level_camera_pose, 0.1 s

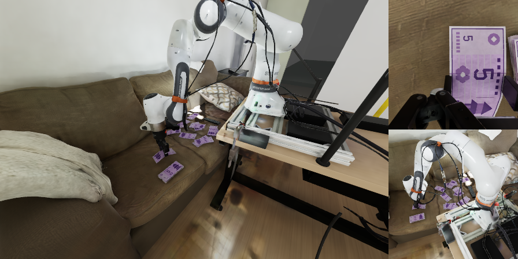R -182 554 585, 6 100 -5, 58 -8 -81, 62. Camera 779, 0 56 83, 100 0 0
R455639396506600495558492419062

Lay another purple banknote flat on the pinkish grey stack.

R465636379501600500575500434022
